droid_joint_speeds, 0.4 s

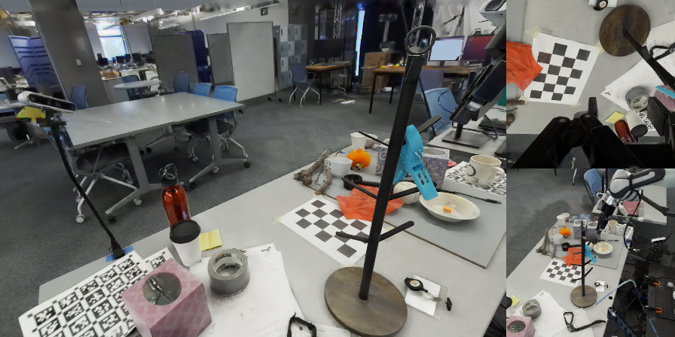R joints 9 -3 -30 -125 29 128 -53, 555 -129 389, 30 32 -90, -31 92 23, 54. Camera 445 470 541, 71 -56 -44, -64 -76 -7

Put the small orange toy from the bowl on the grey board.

[-0.17, 0.18, 0.09, -0.06, -0.62, 0.34, 1.36, 0.39]
